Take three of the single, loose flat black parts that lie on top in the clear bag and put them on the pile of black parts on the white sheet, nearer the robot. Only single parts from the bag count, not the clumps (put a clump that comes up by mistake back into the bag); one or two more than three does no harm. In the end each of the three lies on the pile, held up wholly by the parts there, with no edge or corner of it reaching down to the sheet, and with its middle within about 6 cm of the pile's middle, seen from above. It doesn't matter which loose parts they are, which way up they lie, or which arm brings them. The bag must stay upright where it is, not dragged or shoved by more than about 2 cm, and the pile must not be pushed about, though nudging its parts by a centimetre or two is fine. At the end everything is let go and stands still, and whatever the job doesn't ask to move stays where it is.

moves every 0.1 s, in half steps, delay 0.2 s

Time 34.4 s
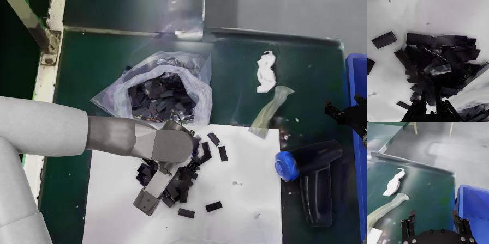C573 R602741338482559579598502521070e595730213 L505759301507599511417500555016e429653292

L500514496
L501510497500500500514
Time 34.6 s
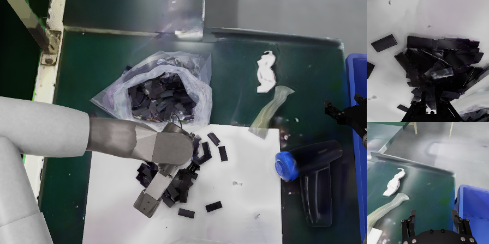C573 R602741338482559579598502521070e595730213 L505760300507599510417500556016e429654293

L499506498500500500512
L499504498500500500508
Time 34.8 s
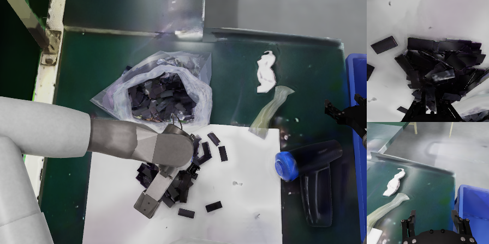C573 R602741338482559579598502521070e595730213 L506761300507599510417500556016e430654293

hold
hold
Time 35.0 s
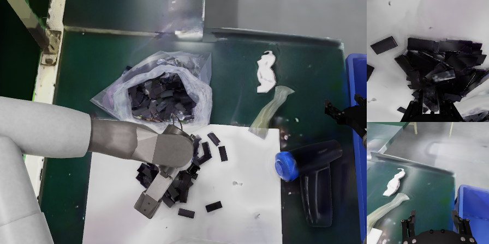C573 R602741338482559579598502521070e595730213 L506761300507599510417500556027e430655293

hold
hold
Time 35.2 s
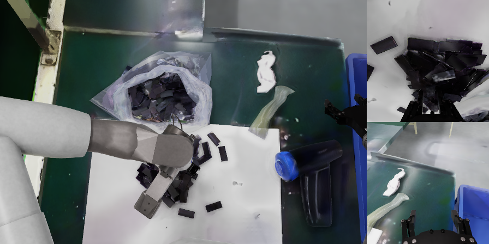C573 R602741338482559579598502521070e595730213 L506762300507599510417500556027e430655293

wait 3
L500488500
L501476502
L501468504
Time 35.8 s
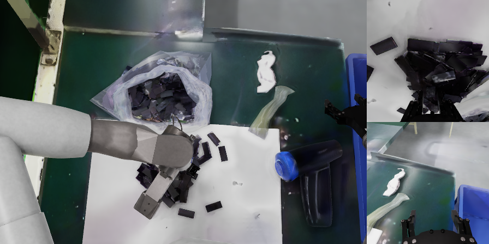C573 R602741338482559579598502521070e595730213 L505762299507599510417500556027e430655293

L502476506
L503476507
